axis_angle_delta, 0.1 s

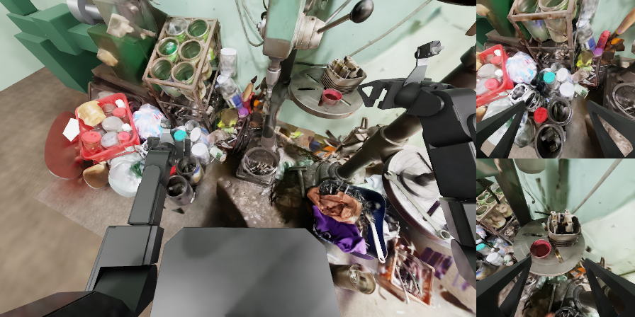R 636 -370 636, 90 15 -42, 16 -99 0, 85. L 599 282 413, 82 11 -56, 4 -99 -15, 99. Base. Camera 220 25 935, 50 0 -87, 1 -100 0

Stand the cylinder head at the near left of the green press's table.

right position: 2.0 0.1 -0.1; rotation: -0.38 -0.75 0.54 0.2; gripper: 8.6
base: 0.0 0.0 0.1
